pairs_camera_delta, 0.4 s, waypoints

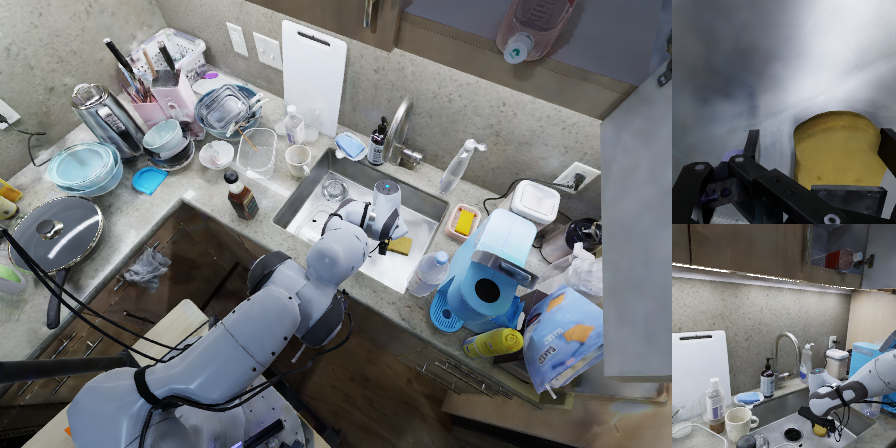R 196 78 1206, 13 55 83, 30 -82 49, 88. Camera 971, 1 -45 -89

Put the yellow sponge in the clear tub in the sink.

position x=+8 y=-7 z=+0 rotation rx=+7.7 ry=+1.5 rz=+1.3 grip=-1
